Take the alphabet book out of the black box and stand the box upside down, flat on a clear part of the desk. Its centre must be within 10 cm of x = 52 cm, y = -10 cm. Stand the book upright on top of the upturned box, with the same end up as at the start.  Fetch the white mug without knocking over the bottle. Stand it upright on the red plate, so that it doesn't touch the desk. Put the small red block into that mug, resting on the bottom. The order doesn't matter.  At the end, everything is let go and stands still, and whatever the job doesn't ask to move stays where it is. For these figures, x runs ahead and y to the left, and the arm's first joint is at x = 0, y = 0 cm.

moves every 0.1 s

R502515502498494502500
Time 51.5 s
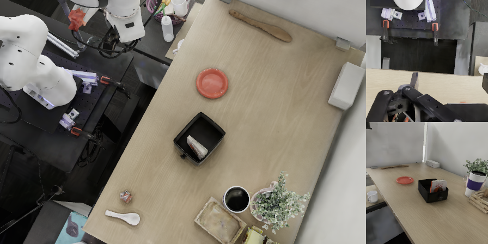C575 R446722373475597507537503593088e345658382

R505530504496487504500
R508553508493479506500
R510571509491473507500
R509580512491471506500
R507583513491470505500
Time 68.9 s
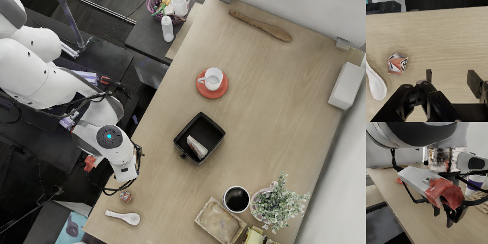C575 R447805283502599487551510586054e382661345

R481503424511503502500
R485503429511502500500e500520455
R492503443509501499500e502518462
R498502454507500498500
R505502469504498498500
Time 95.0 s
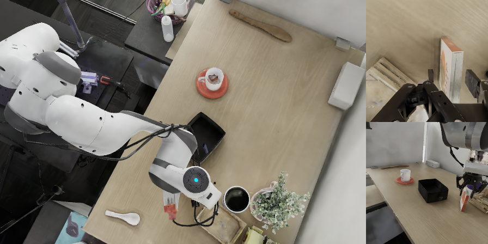C575 R504808269500600500490500600049e409690320

R500498501
R500498501
hold
hold
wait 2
R500486501
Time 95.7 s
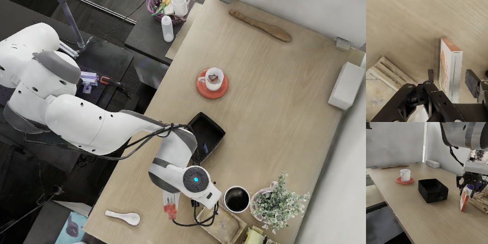C575 R504808269500600500490500600049e408689320

R500471501
R496461510503490497500
R491456520505481494500
R481465538508471492500
R473476551510466490500
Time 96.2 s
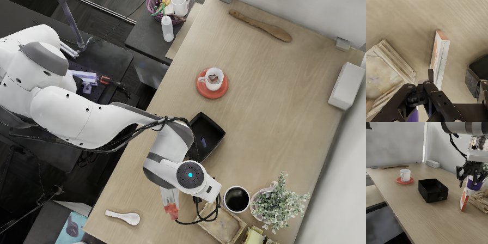C575 R503796274505600503472499596049e403683322

R470498556509464489500
R469516555508463487500
R472530546507467487500
R475536537507470486500
R483529525505477488500
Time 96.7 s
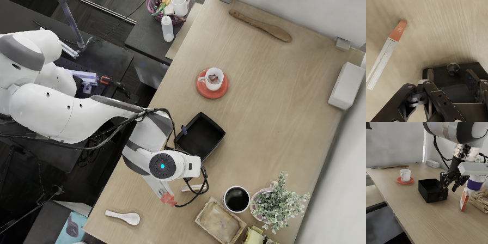C575 R491803291513598515434497575049e392676322

R491521517505483489500
R501510509504490492500
R507502504503495493500
R511497501503498494500
R512496499503499495500
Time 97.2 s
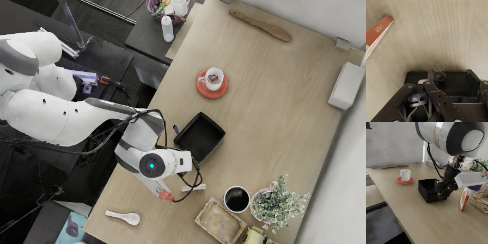C575 R487808295515597518426499567049e389677320

R512496498503499495500
R511496498503500496500
R510497497502500496500
R508498497502500497500
R507499497
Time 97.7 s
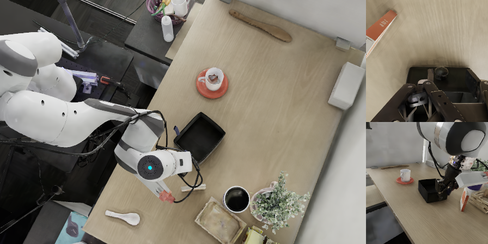C575 R489807295519596520426500567049e388677320

R505500498
R503501499
hold
hold
hold
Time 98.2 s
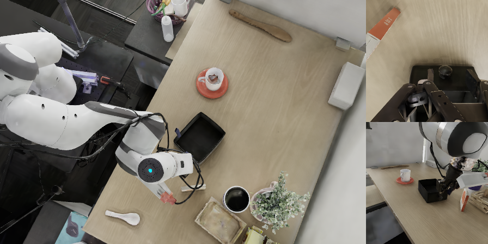C575 R491807295520596521426500567049e388679318

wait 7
R501508504
R504517508
R507526511
R509534512
R510533508
R510530505
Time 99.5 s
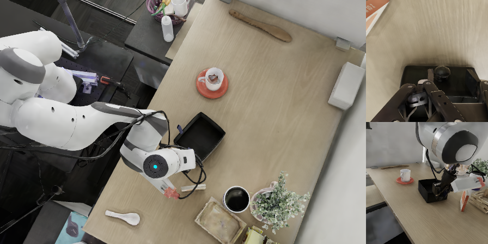C575 R492814300518596523424499565049e392681317

R508520500498502500500
R507513496498503500500
R506508494497503500500
R505506493497503500500
R504506494497503500500
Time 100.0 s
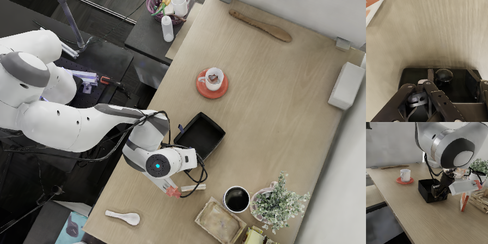C575 R493817300518596523424499565049e394683316

R504506495498503500500
R503505497
R502504498
R501502499
hold
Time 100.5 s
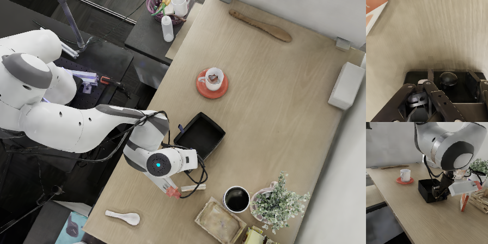C575 R494819299519596521426500567049e394684315

hold
hold
hold
R500499500500500500460
R500499500500499500460
R500499500500499500460
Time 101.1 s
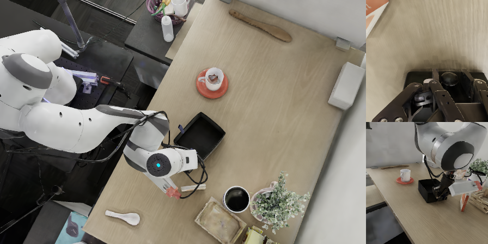C575 R494819299519596521426500567031e394684315

R499500500500499500464
R499500501500500500473
R499500501500500500476
R499500501500500500476
R499500501500500500476
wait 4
R497485498494499505490
R494471495489499510490
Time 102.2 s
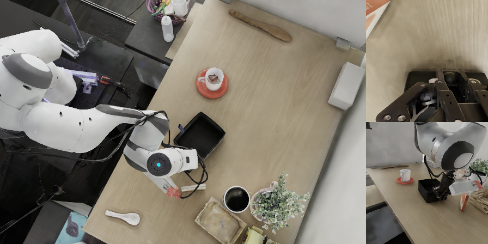C575 R494818299518596520426500567024e395683317

R486450490482499517490
R476432485476499522490
R466421479473499525490
R459417475471500525490
R453424473470500525490
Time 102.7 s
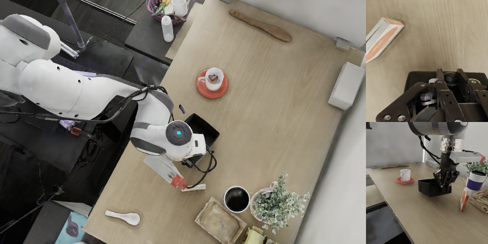C575 R487798294493599492423500564024e397671334

R450432472470500525490
R451446473471500524490
R454455474472500524490
R459466476472500523490
R463473478472500523490
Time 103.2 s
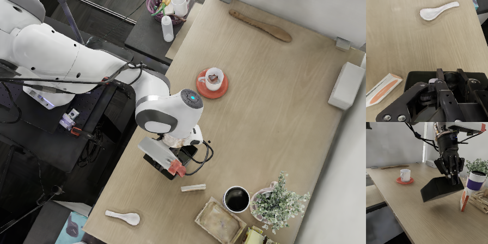C575 R472780284466583456421500561024e396665345

R469479480471500522490
R473485483471500522490
R479492486471500522490
R483496488471500522490
R488499490471500522490
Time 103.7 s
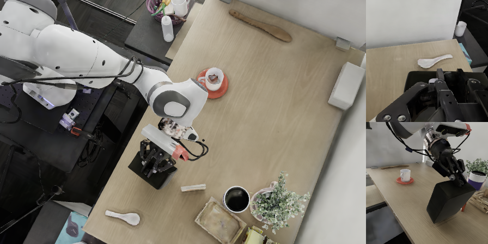C575 R463776279449549430419500559024e405670346

R492499491471500522490
R497500493470500522490
R500500495470500521490
R504502499473501518490
R507503503476501516490
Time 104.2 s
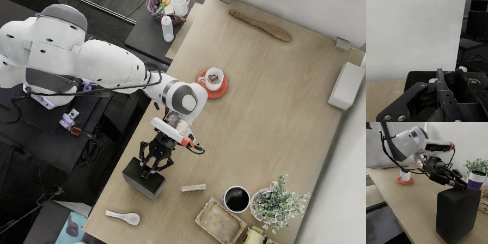C575 R461777277445509417417499555024e420682344

R513505513484502510490
R519506521490503506490
R526509532496503502490e526527515
R530514540500503499490e524524517
R530523545505504496490
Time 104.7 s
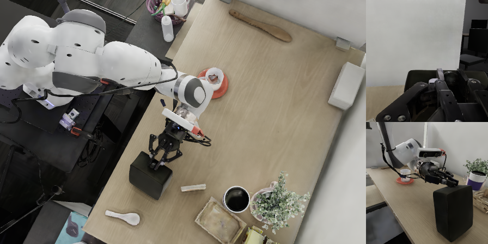C575 R469779286447498415415500553024e429692348

R529532548509505494490
R526542546514505491490
R524550544518506489490
R521559539523506486490
R519566536526506484490
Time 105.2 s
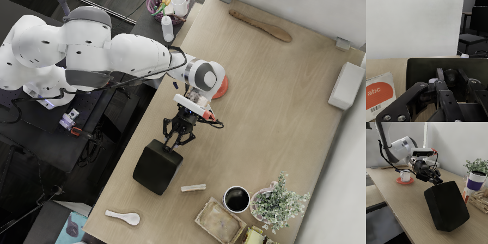C575 R481790302448516416415501553024e433695351

R514570530529506482490
R510571526531506481490
R506564520531506481490
R501556516529506482490
R496542513524505486490
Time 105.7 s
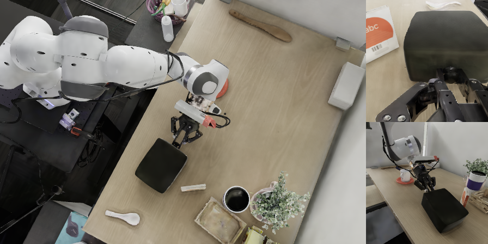C575 R488812309455554429416501554024e431696344

R492531512519504489490e483487482
R490517512512504494490e488488491
R489507512508503497490
R489500511505503499490
R490499510504503499490
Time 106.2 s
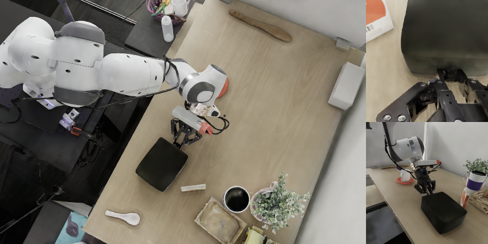C575 R488818310458564436417501555024e428694340

R490499508504502499490
R490499507503502499490
R491499506503502500490
R493499503
R496499501
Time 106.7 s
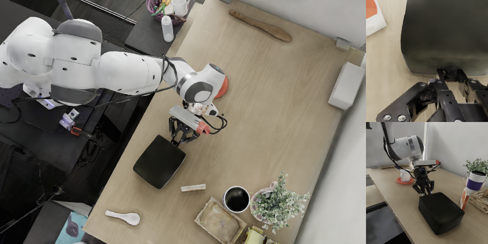C575 R486818312457566439418499557024e427693341

hold
hold
hold
hold
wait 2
R501500499499500500521
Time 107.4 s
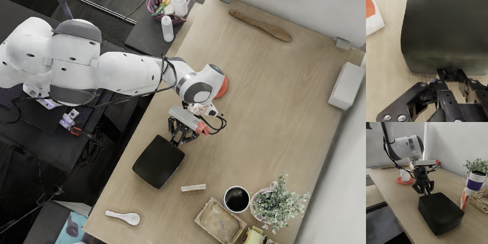C575 R485818312457567439418499557024e427692340

R501500499499500500521
R501500499499500500521
R501500499499500500513
hold
hold
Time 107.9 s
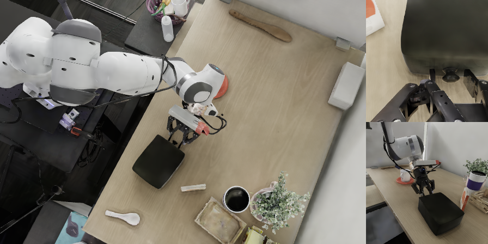C575 R486818312457567439418499557045e427692340

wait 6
R507490508
R513481516
R518474515503506491500
R519470511507512481500
R516467493511519475500
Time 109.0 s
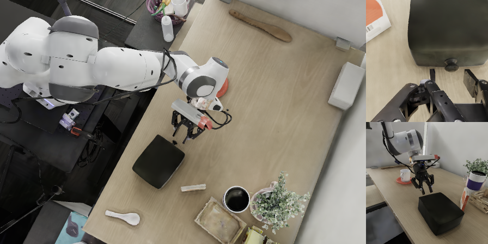C575 R492812316460571442422507562045e425690341

R514466475514522471500
R510468458516524471505
R507470450516525471505
R507473446517525473507
R509475445517525474500
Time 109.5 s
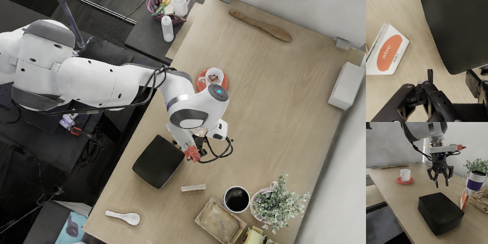C575 R497800297474591467450517585052e411681332

R512478443518525475500
R517480440519525476500
R519484443519522479500
R521488447518519481500
R522496461515514485500e497520475
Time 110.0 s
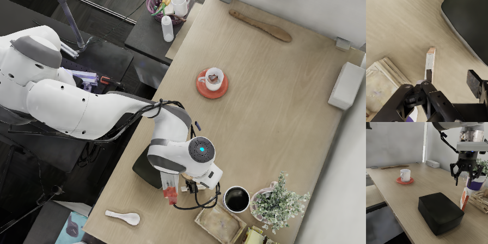C575 R498792275491599490484508598053e402681323

R522501471513510488500e502520480
R519503485509505491500
R516503492505501494500
R512502496503499495500
R510501497502498496500
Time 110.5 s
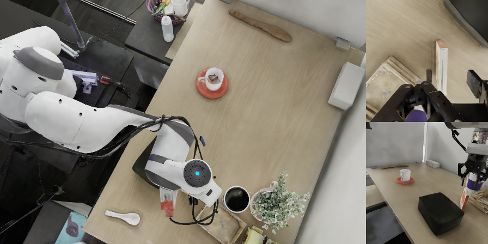C575 R501793270496600498492501600053e402685319

R509500497502498496500
R509500497502498496500
R507501496501498497500
R504501496
R502502498
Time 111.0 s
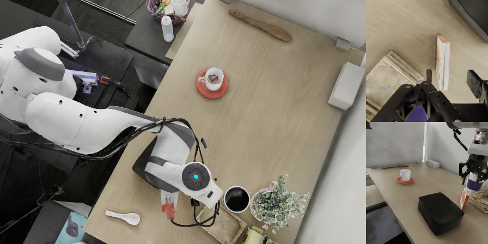C575 R503793269500600500490500600053e402685319

hold
hold
hold
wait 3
R499510500
R499522500
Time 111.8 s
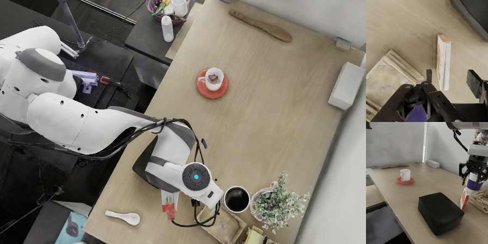C575 R503794269500600500490500600053e403686318

R499534500500499500500
R499543500
R499539500
R498533499
R498519499498498501500
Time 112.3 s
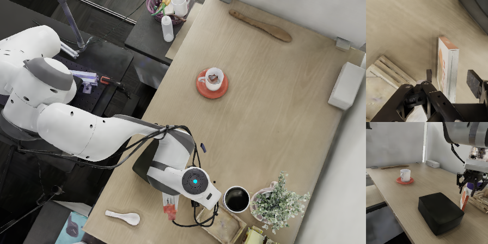C575 R504807270500600502490498599053e405691316

R498508499498498501500
R499502498497498501500
R499499498497498501500
R499499497497499501500
R499499497497499501500
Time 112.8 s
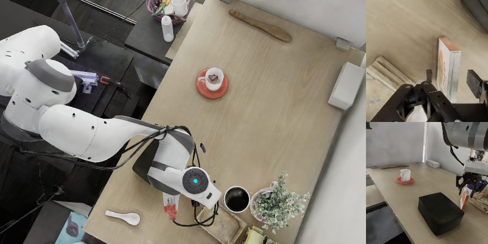C575 R504808269500600501489499599053e405692315

R499499498
hold
hold
hold
hold
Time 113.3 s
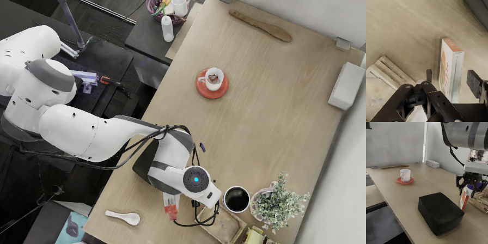C575 R503808269499600500487500599053e405692315

hold
R499499501500501500460
R499499501500500500460
R499499501500500500460
R499499501501500500460
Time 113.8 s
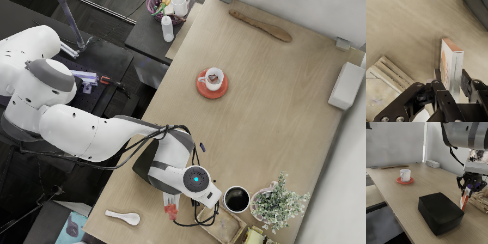C575 R504808269499600499488501599026e405692315

R499499501501500500470
R499500501501500500479
R499500501501500500486
R499500501501500500486
R499500501501500500486
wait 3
R499500501
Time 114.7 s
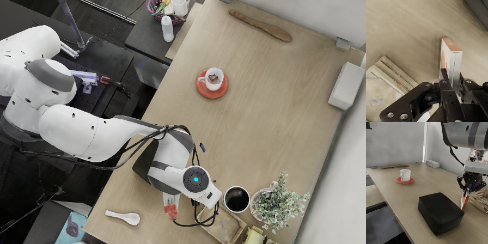C575 R504808269500600500488500599014e405692315

R498486502
R498472503
R488451508
R478433513
R462434525501498502490
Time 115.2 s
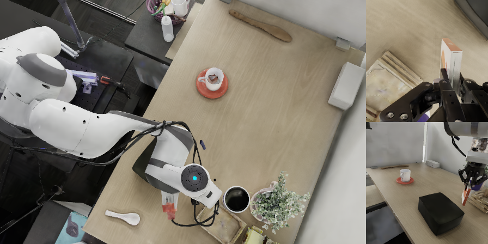C575 R503796270501600501490500599014e401686318

R448441535500497503490
R434461545500497503490
R426478552500498503490
R423493552
R425501549499499501490
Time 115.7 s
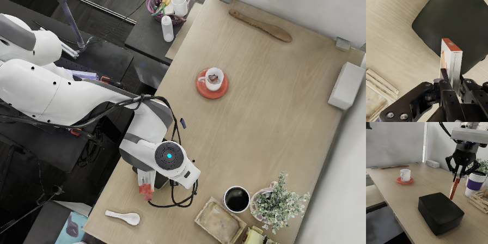C575 R483784287498600505489495599014e389668332

R442511534
R459518520497499500490
R479516508497499499490
R493513502498499497490
R501505496498499497490
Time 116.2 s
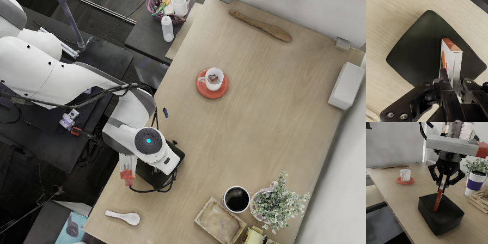C575 R469791295495600504489495599014e384662342

R505499493498499497490
R505499493498499497490
R505499493498499497490
R505499493498499497490
R505499493498499497490
R504499494
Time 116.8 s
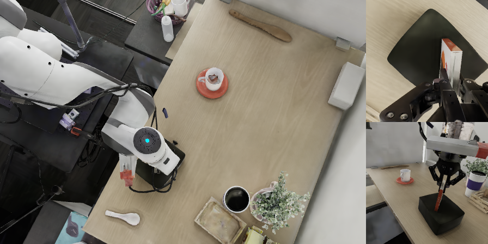C575 R470791295497600503489497599014e384662342

R502499495
R502499497
R501499499
hold
hold
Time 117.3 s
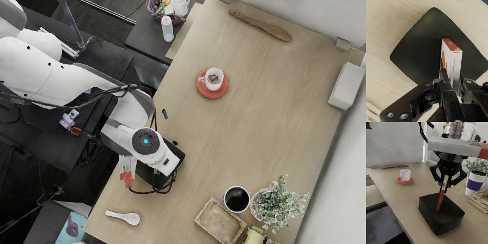C575 R470791294498600502488497599014e384662342

R501499500500500500535
R500499500500500500535
R500499500500500500534
R500499500500500500525
R500499500500500500516
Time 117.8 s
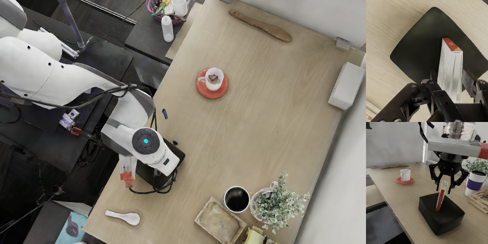C575 R471791294498600502488498599045e384662342

R500499500500500500507
hold
hold
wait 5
R500485501
R500470501
